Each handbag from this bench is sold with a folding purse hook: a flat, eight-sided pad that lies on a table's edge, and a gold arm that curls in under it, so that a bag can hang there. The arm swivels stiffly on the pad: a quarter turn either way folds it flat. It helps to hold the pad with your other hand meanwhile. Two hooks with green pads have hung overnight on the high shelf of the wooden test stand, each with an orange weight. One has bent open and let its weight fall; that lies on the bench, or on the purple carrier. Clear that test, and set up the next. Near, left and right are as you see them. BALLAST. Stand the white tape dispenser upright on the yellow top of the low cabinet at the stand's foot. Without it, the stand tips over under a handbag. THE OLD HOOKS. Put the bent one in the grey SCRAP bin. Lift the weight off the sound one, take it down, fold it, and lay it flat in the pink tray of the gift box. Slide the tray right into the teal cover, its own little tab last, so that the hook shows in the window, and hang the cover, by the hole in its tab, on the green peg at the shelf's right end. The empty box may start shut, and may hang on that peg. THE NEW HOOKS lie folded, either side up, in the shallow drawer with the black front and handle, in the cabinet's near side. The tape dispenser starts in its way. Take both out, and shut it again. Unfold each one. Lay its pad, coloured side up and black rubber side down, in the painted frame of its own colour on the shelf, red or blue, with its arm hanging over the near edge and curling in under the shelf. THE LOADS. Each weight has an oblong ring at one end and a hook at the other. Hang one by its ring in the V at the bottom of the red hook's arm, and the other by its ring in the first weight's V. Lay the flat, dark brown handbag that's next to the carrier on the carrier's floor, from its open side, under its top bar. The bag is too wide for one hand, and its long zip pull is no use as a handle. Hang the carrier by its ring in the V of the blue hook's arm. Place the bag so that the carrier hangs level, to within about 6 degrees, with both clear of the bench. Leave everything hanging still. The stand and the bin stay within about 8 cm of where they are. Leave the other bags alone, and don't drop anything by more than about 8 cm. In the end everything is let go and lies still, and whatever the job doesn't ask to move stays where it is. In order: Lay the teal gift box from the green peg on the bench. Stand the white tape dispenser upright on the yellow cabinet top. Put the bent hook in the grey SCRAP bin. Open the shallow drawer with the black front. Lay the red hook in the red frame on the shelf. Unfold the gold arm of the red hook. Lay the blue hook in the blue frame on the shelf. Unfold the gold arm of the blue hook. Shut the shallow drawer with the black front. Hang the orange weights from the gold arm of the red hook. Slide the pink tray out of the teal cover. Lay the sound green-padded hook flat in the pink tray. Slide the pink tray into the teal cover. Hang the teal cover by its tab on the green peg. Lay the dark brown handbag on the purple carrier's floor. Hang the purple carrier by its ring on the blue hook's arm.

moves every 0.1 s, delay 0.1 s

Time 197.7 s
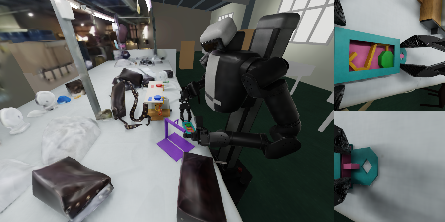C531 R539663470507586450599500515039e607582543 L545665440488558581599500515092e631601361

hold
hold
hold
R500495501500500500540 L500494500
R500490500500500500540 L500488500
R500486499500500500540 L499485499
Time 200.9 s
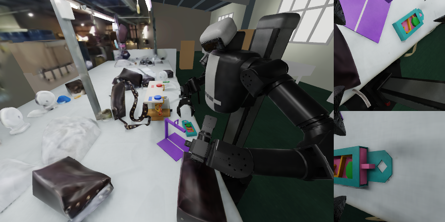C531 R539653470508587450599500516092e606579546 L541622360524576560587511452093e610569314

L494485485497502503500e496489495
L498496497
hold
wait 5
L497501497500498500500e499501501
L489504489500492498500e498502501
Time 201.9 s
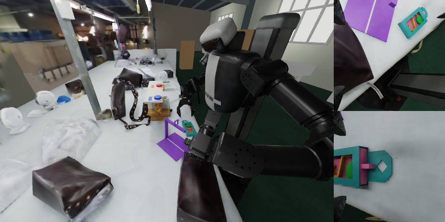C531 R539653470508587450599500516092e606579546 L539619355522578559587512452093e608564311

L477508476499482494500e496503501
L468511462499473491500e494503501
L464514450499467490500e493504501
L463517439499462488500e491504501
L466520430500458487500e489504501
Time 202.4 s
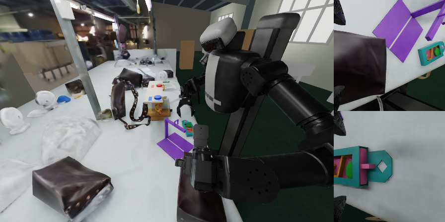C531 R539653470508587450599500516092e606579546 L525625335505576564600496496093e605566312

L472522424501455486500e488504501
L481524422502454485500e487504502
L492525424504455484500e486504502
L502525430505457485500e486503502
L509525439505461485500e488502501
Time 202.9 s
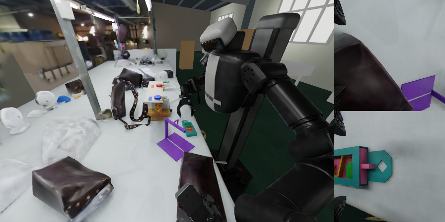C531 R539653470508587450599500516092e606579546 L519638295473576559563467570093e599568312

L514523450505466487500e488501501
L515519461505472489500e490501501
L514514473504479491500e493501501
L509508485502487495500e496500501
L503503494501495498500e500500500
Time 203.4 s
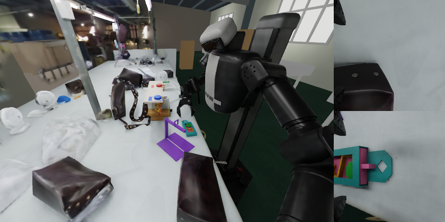C531 R539653470508587450599500516092e606579546 L525645280463577552527455585093e595568312

L501501498
hold
hold
hold
R502505492e501507493
R505513472501501499500e501523478
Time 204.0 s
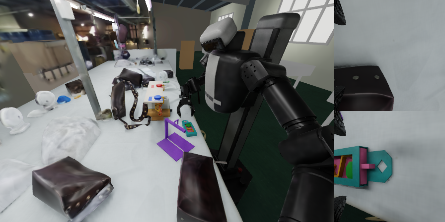C531 R539654469507587451599501516092e606581544 L525645280463577553526454585093e594568312

R508516450e500535464
R507508448497499500500e498529468
R504501470497499501500e499513484
R501501493
hold
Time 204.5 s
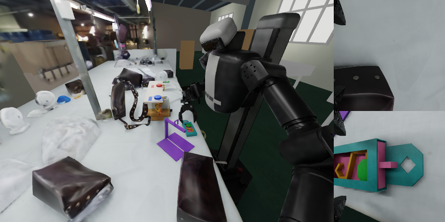C531 R542658454507587451599500515092e606590535 L526646280463577553526454585093e594568313

hold
hold
R500506499
R500512499
R501516499
R500514499e493501504
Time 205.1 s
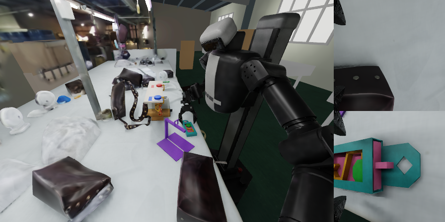C531 R542662454507587451599501515092e606590535 L526646280463577553526454585093e594568313

R500511499e492500505
R500510501
R500509500
R500507500
R500504499 Le503495497
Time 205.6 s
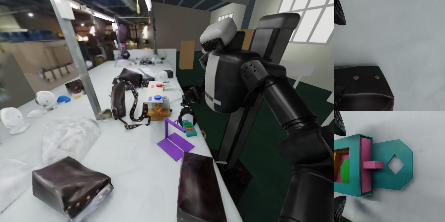C531 R542666454507587451599500515092e605590536 L526646280463577553526454585093e594568312

R500503499 Le503494497
R500501499500500500460 L502500498499500500460
R500500499500500500460 L500499500500500501460
R500500499500500500460 L499499501500500500460
R499500499500500500460 L499499501500500500460
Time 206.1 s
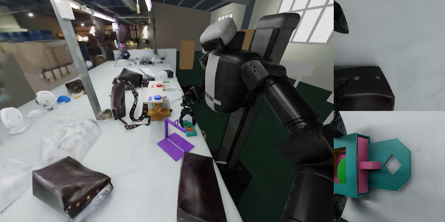C531 R542667454507587451599500515080e604590536 L526646280463577553526454585056e595567312

R499500499500500500460 L500500500500500500460
R500500500500500500460 L501500500500500500465
L501501500500500500478
L500500500500500500491
hold
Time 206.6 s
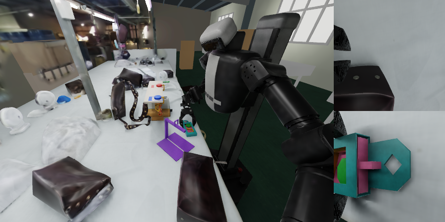C531 R542667454507587451599500515080e604590536 L526646280463577552527455585012e595566312

hold
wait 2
R500495500
R500491500
R499489500
R499490501
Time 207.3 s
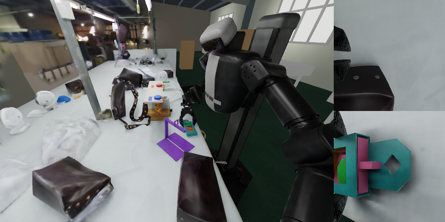C531 R542665454507587451599500515080e604590536 L526646280463577553527455585012e595566312

R499491501
R498491501e494498507
R498492500e493497508
R499493499
R499493498
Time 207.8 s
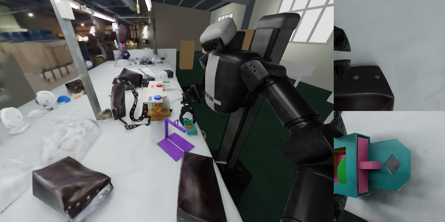C531 R542661454507587451599500515080e603589538 L526646280463577553527455585012e595566312

R499494499
R499494500
R499495500
R499496500e494497507
R499496501e493497507
